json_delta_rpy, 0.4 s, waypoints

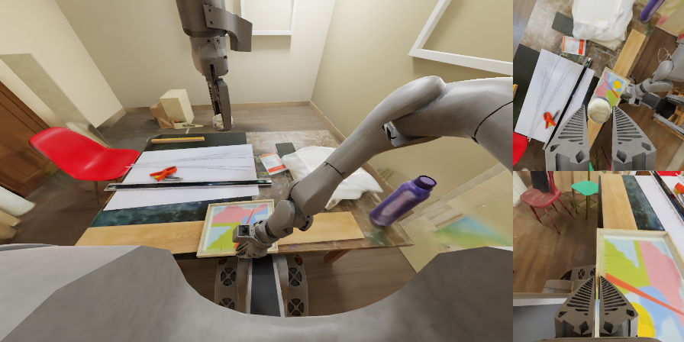R 74 98 57, -2 49 -87, 100 8 3, 8. L 292 125 511, 0 0 -100, -87 -50 0, 61. Base. Head 0 45. Camera -113 26 708, 70 0 -71, 1 -100 0

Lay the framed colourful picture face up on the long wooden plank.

{"right": {"position": {"x": 0.4, "y": -1.5, "z": -9.9}, "rotation": {"roll": -0.1, "pitch": 0.2, "yaw": 0.4}, "grip": 0.00}, "left": {"position": {"x": 0.1, "y": 0.1, "z": -0.1}, "rotation": {"roll": 0.0, "pitch": 0.0, "yaw": 0.1}, "grip": 0.17}, "head": {"pan": 0.0, "tilt": -0.1}}
